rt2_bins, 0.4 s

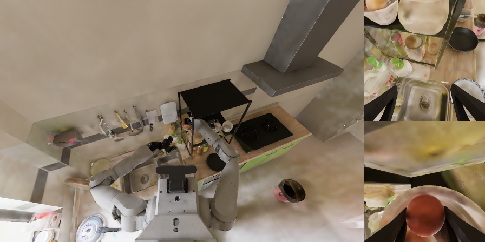R 831 -72 370, 43 30 -85, 17 -95 -25, 46. L 547 68 412, 39 -65 -65, -85 -52 0, 71. Camera -57 -39 1540, 62 1 -79, -1 -100 -3

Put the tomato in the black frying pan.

0 120 122 165 129 121 124 125 128 128 128 128 128 128 53
